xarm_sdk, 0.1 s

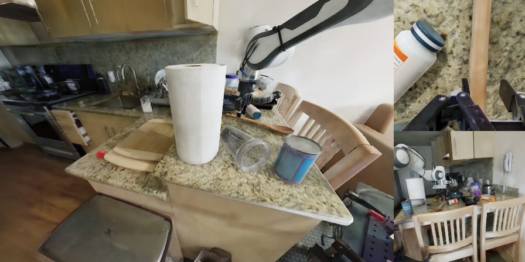R 675 6 39, 1 0 -100, -17 99 0, 43. Camera 329 536 306, 69 -49 -53, -59 -81 -2
arm.set_servo_cartesian([674.6, 5.6, 38.7, -179.8, 0.5, -170.1])
arm.set_gripper_position(413)

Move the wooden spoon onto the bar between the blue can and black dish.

arm.set_servo_cartesian([686.3, 0.8, 24.7, -179.9, -0.3, -169.1])
arm.set_gripper_position(419)
